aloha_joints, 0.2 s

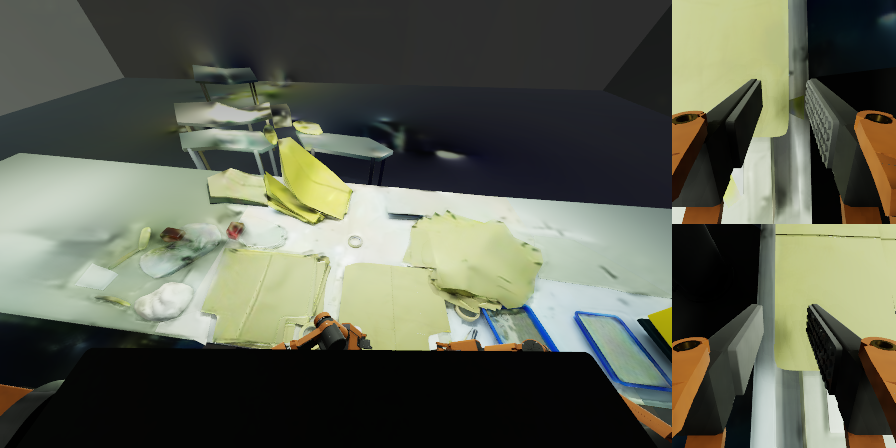R joints 104 -39 -138 -75 103 50 -95, 225 -327 67, 7 63 -78, 99 -12 0, 31. L joints -86 -107 150 -75 -7 65 41, 245 -115 65, -6 -48 -87, -99 13 0, 31. Torso joints 90. Base. Camera 54 -1 969, 69 1 -73, 1 -100 -1
[-1.502, -1.862, 2.611, -1.313, -0.116, 1.130, 0.715, 0.43, 1.807, -0.680, -2.402, -1.317, 1.790, 0.879, -1.666, 0.42, 0.090, 0.000, 0.000, 0.000]

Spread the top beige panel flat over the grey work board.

[-1.488, -1.848, 2.633, -1.442, -0.104, 1.234, 0.681, 0.44, 1.802, -0.616, -2.378, -1.425, 1.779, 0.890, -1.589, 0.44, 0.090, 0.000, 0.000, 0.001]
